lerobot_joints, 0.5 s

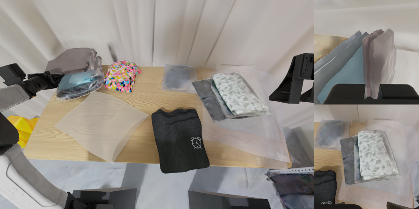R joints 0 78 97 -68 0 0, 303 -291 302, 65 1 -76, 0 -100 0, 73. L joints 35 130 94 6 22 -78, 553 551 111, 87 15 -47, 46 8 88, 0. Camera 98 46 571, 54 2 -84, 4 -100 0
{"right_j1.pos": -0.3, "right_j2.pos": 78.3, "right_j3.pos": 97.1, "right_j4.pos": -68.5, "right_j5.pos": -0.3, "right_j6.pos": -0.2, "right_grip.pos": 99, "left_j1.pos": 35.3, "left_j2.pos": 129.9, "left_j3.pos": 93.5, "left_j4.pos": 6.0, "left_j5.pos": 22.4, "left_j6.pos": -77.6, "left_grip.pos": 0}

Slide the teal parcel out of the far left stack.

{"right_j1.pos": -0.3, "right_j2.pos": 78.3, "right_j3.pos": 97.1, "right_j4.pos": -68.5, "right_j5.pos": -0.3, "right_j6.pos": -0.2, "right_grip.pos": 99, "left_j1.pos": 34.5, "left_j2.pos": 135.2, "left_j3.pos": 87.7, "left_j4.pos": 12.6, "left_j5.pos": 19.6, "left_j6.pos": -79.0, "left_grip.pos": 0}
